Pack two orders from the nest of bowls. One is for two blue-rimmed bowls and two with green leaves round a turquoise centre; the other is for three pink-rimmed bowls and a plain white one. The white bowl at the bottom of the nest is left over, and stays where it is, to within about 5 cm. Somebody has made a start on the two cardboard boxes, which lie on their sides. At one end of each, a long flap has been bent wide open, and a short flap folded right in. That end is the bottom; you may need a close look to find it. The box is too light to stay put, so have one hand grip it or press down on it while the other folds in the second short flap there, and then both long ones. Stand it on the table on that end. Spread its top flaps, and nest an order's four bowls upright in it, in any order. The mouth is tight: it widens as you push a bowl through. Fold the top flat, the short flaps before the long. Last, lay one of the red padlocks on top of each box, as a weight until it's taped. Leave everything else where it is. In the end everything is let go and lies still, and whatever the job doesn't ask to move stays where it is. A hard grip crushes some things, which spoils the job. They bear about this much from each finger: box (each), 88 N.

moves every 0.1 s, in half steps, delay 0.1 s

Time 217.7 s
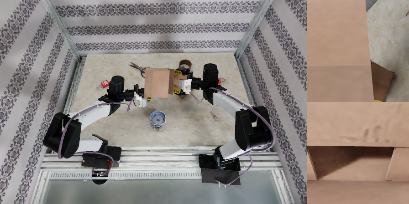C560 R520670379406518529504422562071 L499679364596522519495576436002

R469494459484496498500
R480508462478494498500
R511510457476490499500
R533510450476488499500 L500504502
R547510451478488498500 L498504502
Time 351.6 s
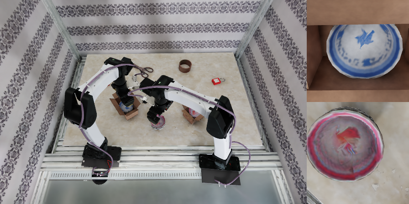C560 R507697345499600501556500583092 L457698370496600497556499417092

R481530490495502494500 L504466502505500493500
R485528492495504494500 L504470500506500495500
R489528495495504494500 L502474498504500496500
R492528499495504494500 L502476496
R492528499495504494500 L502476496
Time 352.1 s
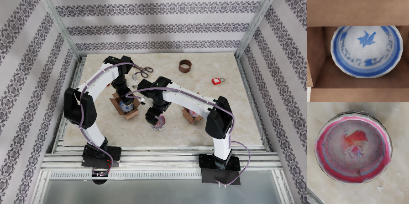C560 R505697344499600501555500584092 L458696371497600498556500417092

R492528499495504494500 L502476496
R492528499495504494500 L502476498504500496500
R494524499495504494500 L502480498504500496500
R494512499 L502484496
R496502498 L502490496
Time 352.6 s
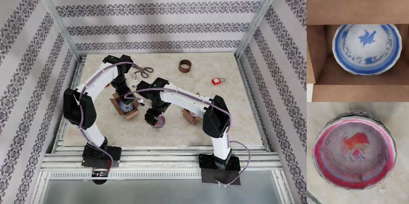C560 R505701344501600499556500583092 L458694371497600499556501417092

L504496498
hold
hold
hold
hold
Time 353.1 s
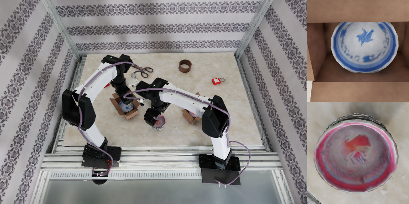C560 R504701344501600499557500582092 L458693370499600500556500417092

hold
R492514505502500504500
R483530510505500508500
R481550510505500508500
R488560505
R492558503
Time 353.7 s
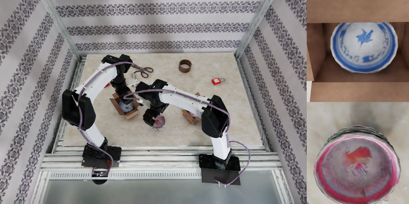C560 R502704345498600501557500582092 L458693370499600500556500417092

R492550503
R494540503
R500536498500500498500
R508534495497500494500
R513536493497500492500
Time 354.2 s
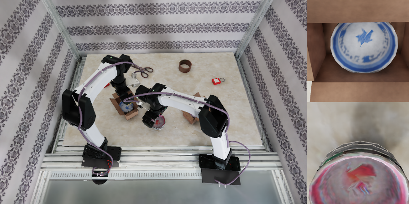C560 R501710345497600502557501582092 L458693370499600500556500417092

R515536492495500492500
R517536492495500492500
R517536492495500492500
R513530493497500494500
R512526495497500494500
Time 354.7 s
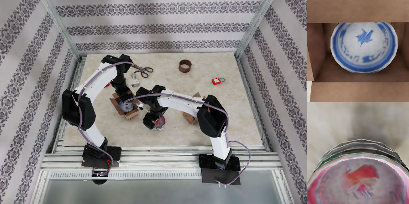C560 R502713344499600500557500582092 L458693370499600500556500417092

R510520495
R510520495
R512518495
R510518497
R510516497
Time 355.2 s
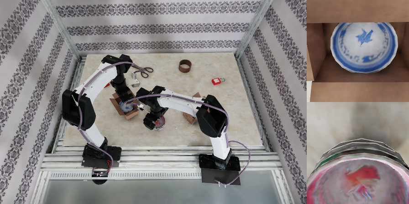C560 R502714344499600500557500582092 L458693370499600500556500417092

R506510499
R504506500
hold
hold
hold
R502500502500500500474
